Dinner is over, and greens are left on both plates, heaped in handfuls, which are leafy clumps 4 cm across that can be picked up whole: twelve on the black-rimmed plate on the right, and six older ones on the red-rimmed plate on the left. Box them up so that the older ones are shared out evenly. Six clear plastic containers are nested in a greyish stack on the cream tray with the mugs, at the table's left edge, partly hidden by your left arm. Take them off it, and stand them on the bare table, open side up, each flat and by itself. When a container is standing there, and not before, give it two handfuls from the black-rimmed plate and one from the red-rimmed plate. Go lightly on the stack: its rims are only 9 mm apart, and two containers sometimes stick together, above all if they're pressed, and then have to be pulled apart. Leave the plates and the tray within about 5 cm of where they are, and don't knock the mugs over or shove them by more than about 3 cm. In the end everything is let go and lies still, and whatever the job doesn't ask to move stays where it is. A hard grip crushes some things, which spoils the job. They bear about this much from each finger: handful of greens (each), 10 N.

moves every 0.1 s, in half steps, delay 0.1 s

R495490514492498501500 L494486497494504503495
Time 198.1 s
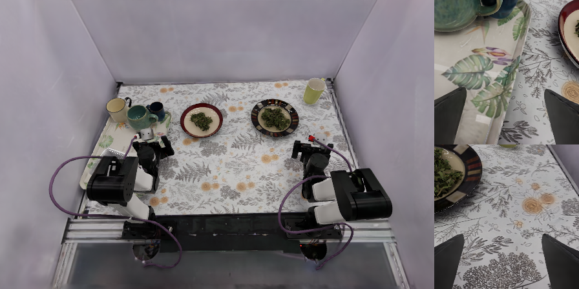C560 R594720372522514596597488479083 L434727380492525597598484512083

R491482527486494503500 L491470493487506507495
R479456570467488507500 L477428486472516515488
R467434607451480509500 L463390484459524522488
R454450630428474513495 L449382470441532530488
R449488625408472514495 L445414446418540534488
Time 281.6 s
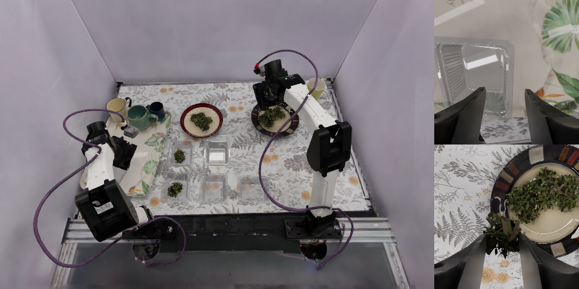C560 R546701408479582554593499537034 L404718351500591541593516465041

R502512498 L500502504
R502510500
R502506500
R502504500
hold
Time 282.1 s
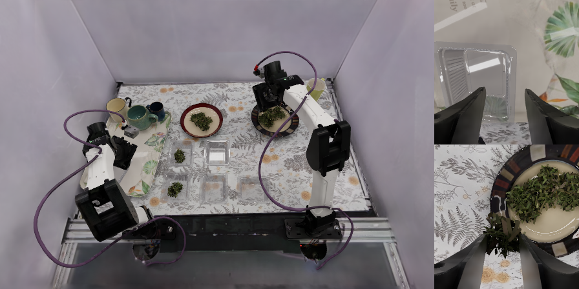C560 R546703408480583552593500537034 L404719352500590543592517465041

hold
hold
hold
hold
R485502490498498500500 L496504485
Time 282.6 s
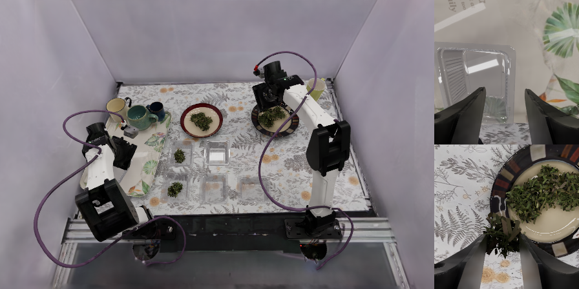C560 R546703408480583552593500537034 L404719352501590543592516465041

R470506479498496500500 L489510473
R429516452494488497500 L483516456
R393524428492482495500 L481516450
R364520415494478495500 L485518456
R357518408496480496500 L489520467502504502500
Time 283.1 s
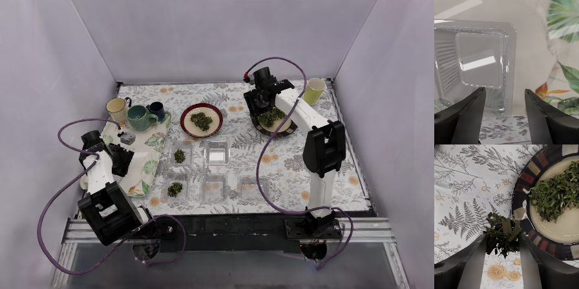C560 R535708400476585546589500545034 L401722345501591542593515467041

R363518409496484496500 L494524483
R368520414496488496500 L496526498
R370528418494488495500 L497524506
R371534422493488493500 L497522508
R397544443496494496500 L495514508
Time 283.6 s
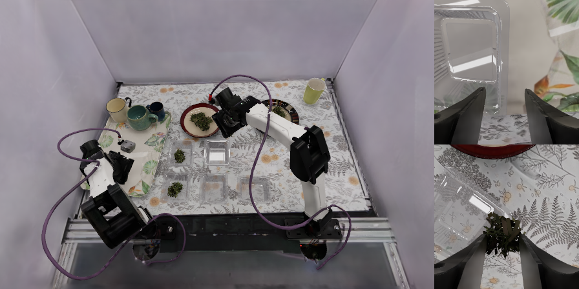C560 R508713382471588538579500561034 L401727341501591542593514466041

R428552458498498496500 L495508508
R470566483502506498500 L495502508502500500494
R491582505504510500500 L497502506502500500494
R503578514504510500500 L500502504500500500488
R498558518506510501500 L500502502500500498488
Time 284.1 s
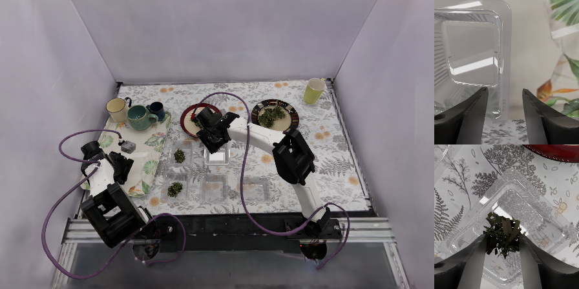C560 R493725371470590531574501567034 L400729341500590543593516466036

R492524521508508503500 L500502502500500498488
R492502521510508505500 L500500502500500500488
R496494518508508503514 L500498502500500500488
R501496512506508501512 L500498502500500500489
R505498511504508498509 L500498500500500500491
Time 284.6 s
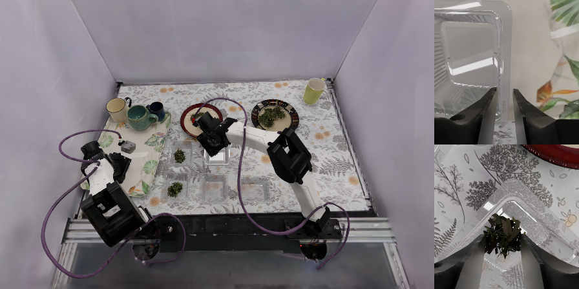C560 R492733372470590532574501567041 L400729341501590543593515466014

R505498509504508498500 L500498500500500500493
R505480507504506500500 L500482500500500500494
R504460504 L500468500500500500495
R504410504 L500440500500500500495
R506360505 L500416502502500502504
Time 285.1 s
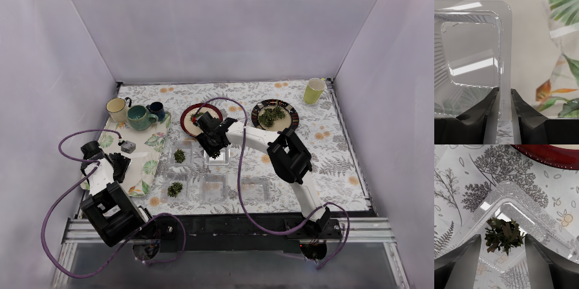C560 R493733372471590534576500565046 L401728341502591542593514466011

R547350531504506502500 L504400500
R599372551504510502500 L513398493
R658424565498512498500 L545426477
R681454575498512498500 L572454465494500497500
R676476571498506498500 L578478462494498495500
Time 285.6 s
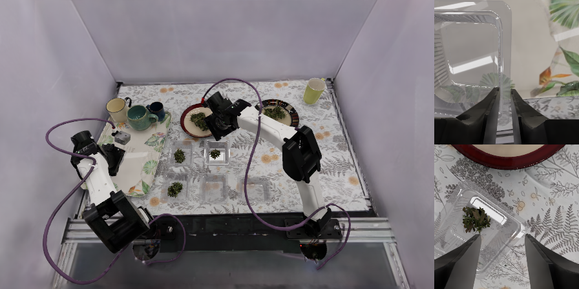C560 R505715383473588539582499558046 L402713343500589546592518465011

R660484563498500500500 L563490460492494497500
R646480566502496504500 L532506465490490497500
R641472571505496507500 L513512471488488497500
R637472573507496509505 L502512480490490499500
R629474572509496509505 L500508484492492501500
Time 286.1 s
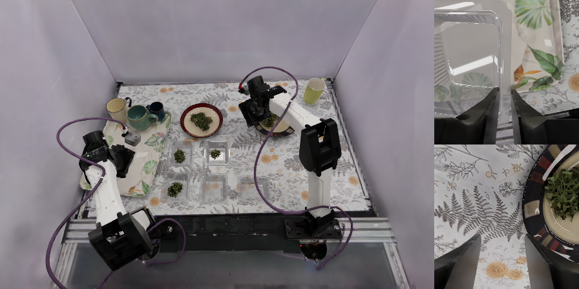C560 R540717399480590539588498548046 L411709340503589546591517463011

R596494564509494509500 L499508486492492501500
R564514559509490507500 L499508486492492501500
R521528544507486507500 L499506488494494501500
R499534532505486507500 L499504492
R486516521505486507500 L500502496
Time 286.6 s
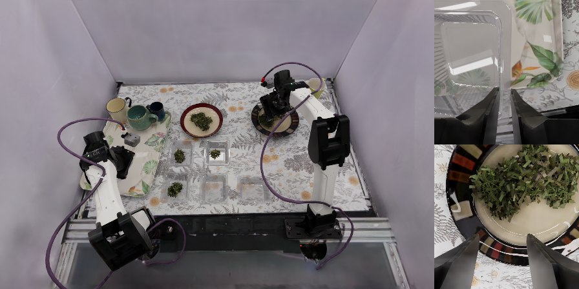C560 R559720408481589541590498544050 L411710338501590544593516466011

R487502513505490507500
R489498505501490506500
R492500501499492506500
R492500499499492506500
R492500499499492506500
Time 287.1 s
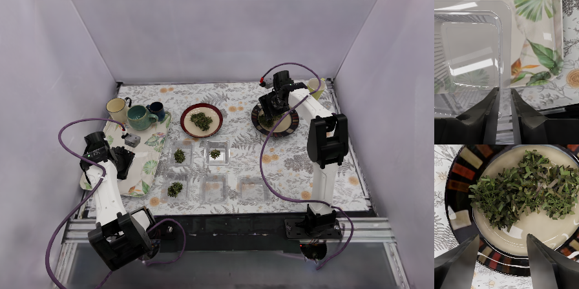C560 R558722411479588543588498547050 L411711337500590543593516466011

R494500499500494504500
hold
hold
hold
hold
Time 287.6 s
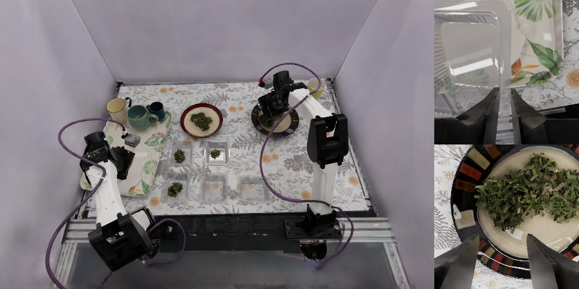C560 R557722410476588542587500549050 L411711337500590543593516466011

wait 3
L518498502500504500500
L536498506500508500500
L583496511500516500500
L617496512500520500500
L648498512498522500500
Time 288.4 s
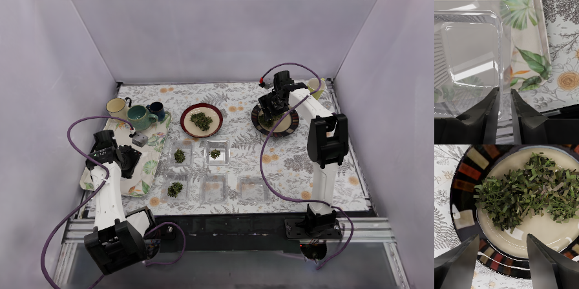C560 R557722410476588542587500549050 L417710339503590544590516460011

L654498512498518500500
R502512500 L651500516498516500500
R504528500 L650498526502518500500
R506550499 L653492540506522501500
R510568497 L661482553512528497500
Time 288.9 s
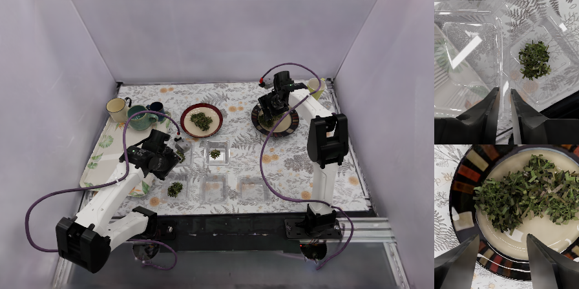C560 R557723411476587542587500549050 L453713338517592534570513430011

R510568497 L671478558515534494500
R508558503 L677476557517540492500
R504546504 L681478555515544490500
R501540506 L683482554513548491500
R500538504 L686482552513552489500
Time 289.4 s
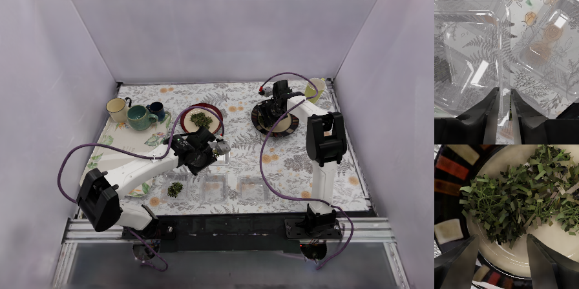C560 R559734410476588541587501549050 L485714343524593527547513413011

R500538502 L688482548511558489500
R500528500 L691484542509562489500
R501526494 L691484538507564491500
R501526488494500499495 L656514529507554491500
R501524486494500499495 L617546518505544494500
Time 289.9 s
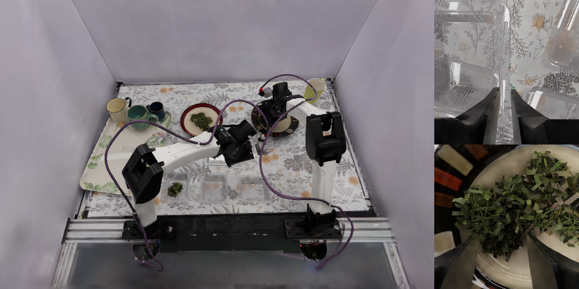C560 R559736412476586544587499549050 L516715350534592520519515403011

R502524484494500499494 L559566508502528496500
R502522484494500499494 L539562510505518494500
R500520484492498499494 L528542517505510490500
R502520484492500497494 L521532514505508490500
R504520484492500495494 L521520512505506492500
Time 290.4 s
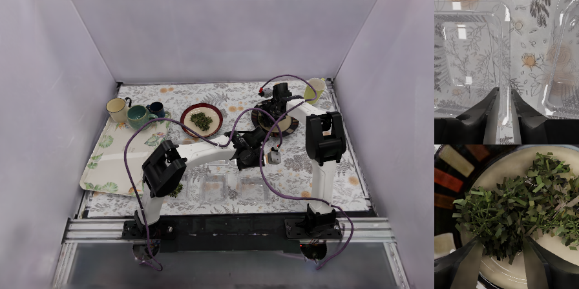C560 R558737412475586545587500549041 L529726350537592514502514401011

R506520485492502495494 L517514512505506494500
R505518486494502495494 L515508512503504494522
R505518486494502495495 L511506509502504496522
R505516486494500495495 L509506507502504496518
R505516486494500495507 L507508507
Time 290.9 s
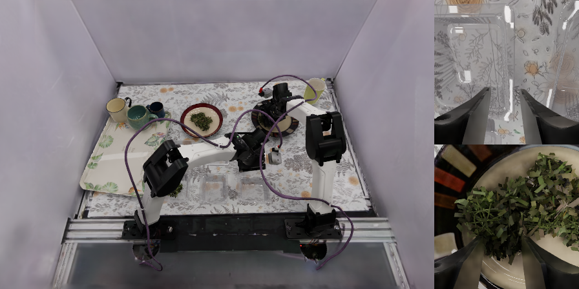C560 R558737412474586544587501549038 L530728351539591515501516401031

R505514486494500495500 L506490505
R505514486494502495500 L504470504
R505512486494502495500 L499430508
R505512486492502495500 L497392512
R505496488496500496500 L475386546499478494506
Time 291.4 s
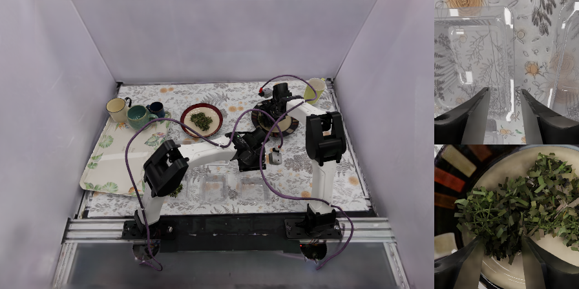C560 R558737412474586544587501549038 L531728351539591514499516401032

R505480492500500496500 L444402573497456492506
R502446496508500499500 L407434603495434489512
R502412500516502500500 L393444621496420485508
R498372502526502503500 L396438632500412480512
R491328511538500504500 L399438636502410478507
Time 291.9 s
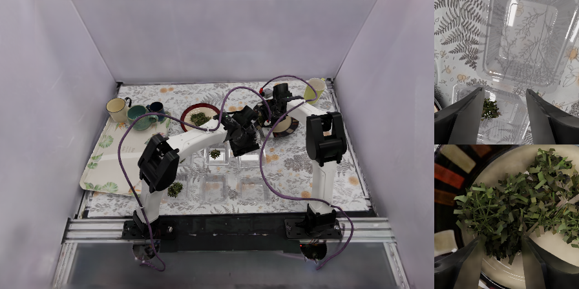C560 R558737411475586544587500549038 L520717367538590522526512404045

R460302516532516505500 L405436641505408476512
R432296515522532504500 L410432647509408475508
R411324507506542505500 L412442648508408477512
R404352494497548506500 L410462643504408480507
R437406483489544505500 L416476626500416482509
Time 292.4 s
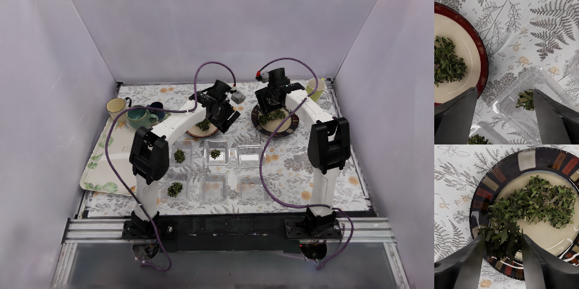C560 R548710413478580556591496541038 L502710393532585541572507431062

R470452477484540502500 L422478608499424486505
R496474477486530501500 L438478574499442490506
R507468487496522500500 L455474550499454492500
R504456496504514502500 L471478525500470496500
R502448504510510503500 L481480512500478498500
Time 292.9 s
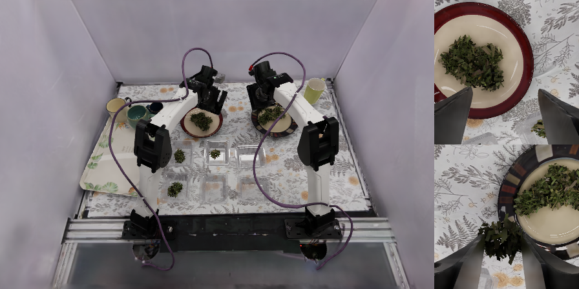C560 R542707410487586550596499526038 L491709411522584550591500459070

R499446508512506503500 L483482508502484500500
R497444512514506503500 L485482508502486500500
R497448512514504503500 L485480508502488500500
R497460506510504503500 L485480510504488500500
R498474500506502503500 L487482509504490500500
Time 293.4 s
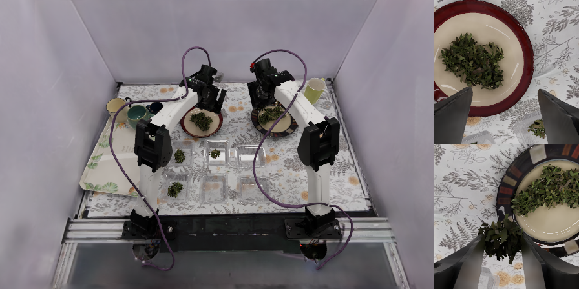C560 R542704411488585552597499523038 L491708411521584550593499463070

R498478498 L487490507502492500500
R498480498 L492492503
R498480498 L498492502
R496484498 L500496500
R496494500
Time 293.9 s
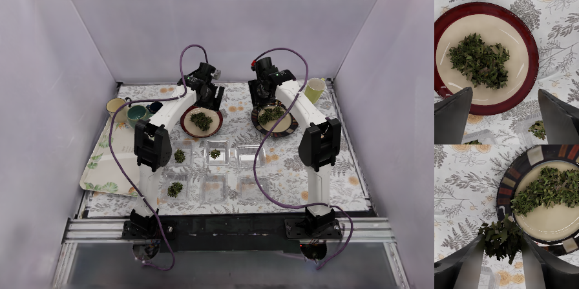C560 R542701411488583554598500522038 L489707412518584552595499468070

hold
R498508502
R500506502
R500506502
R500506502
R500508502
R500508500
R500508500
R500508500
R500508500 L500502498500494500500
R500508500 L496504496498486500500
R500508500 L489510493496466500495
R500508500 L483516488494446501495
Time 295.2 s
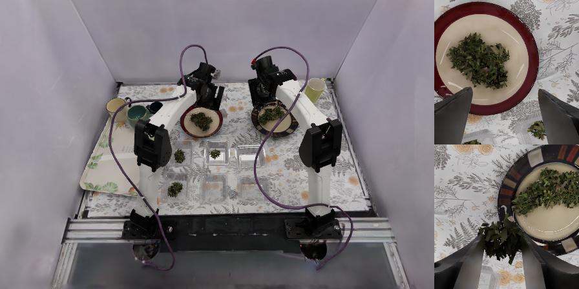C560 R542699411488583555597500522038 L489707412517584552595499470070

R500508500 L478524482492430501495
R500508500 L474528479490420501494
R500508500 L476534479490414501495
R500508500 L476536481488410503494
R500508500 L477536486490412503494
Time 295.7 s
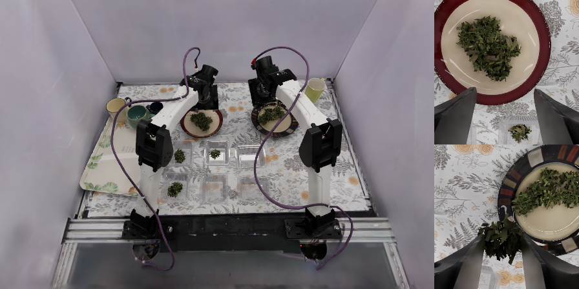C560 R542699411488583555597500522038 L485709410497586552600497509061

R500506500 L476534483489414505495
R500508500 L472548479491436505494
R500506500 L470562477493454507500
R500506500 L476564479493474507500
L487550491497484506500
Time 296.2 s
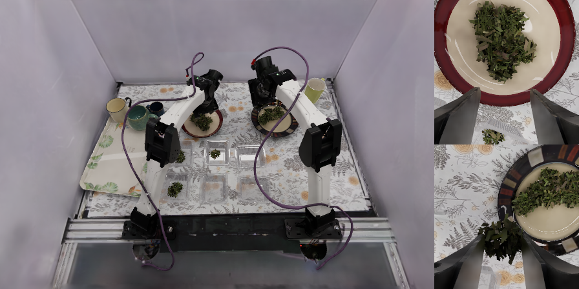C560 R542700411488583555597500522038 L482716409480588543589499545053

L497516506508490503500
L501504508508494503500
L498504502506496505500
L498496502506496505500
L496496500503496506500
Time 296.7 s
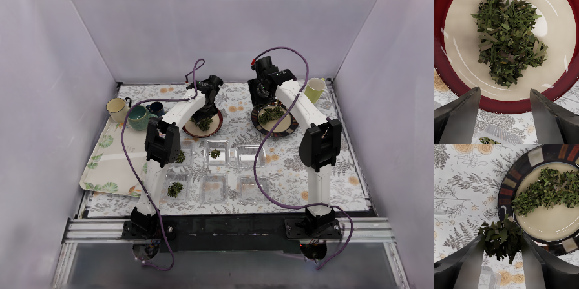C560 R542700411488583554597500522038 L481723408477589540587500550053

L496494498503496506500
L496496498501498506500
L494496497
L496496496
L498498496
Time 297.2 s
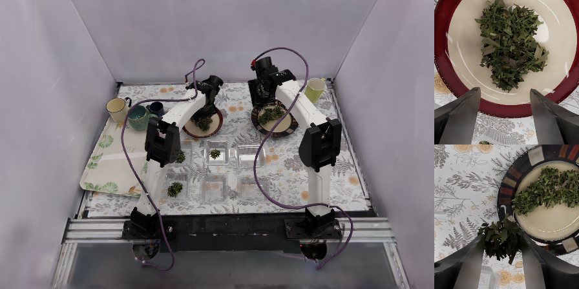C560 R542701410488583554597500522038 L480722409474588541586501552053

L500498496
hold
hold
hold
L502496502
